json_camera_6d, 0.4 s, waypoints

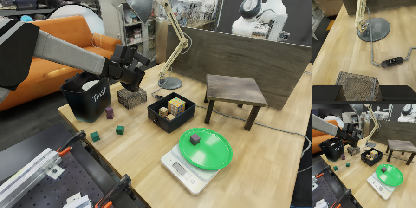R -97 -68 744, 33 4 94, 79 53 -30, 14. Camera 473, 0 -81 -59
{"arm": {"position": [-0.097, -0.068, 0.744], "rotation": [0.512, -0.846, -0.150, 0.791, 0.532, -0.302], "gripper": 0.014}}

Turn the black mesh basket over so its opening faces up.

{"arm": {"position": [-0.100, -0.028, 0.752], "rotation": [0.543, -0.834, -0.093, 0.771, 0.540, -0.338], "gripper": 0.013}}
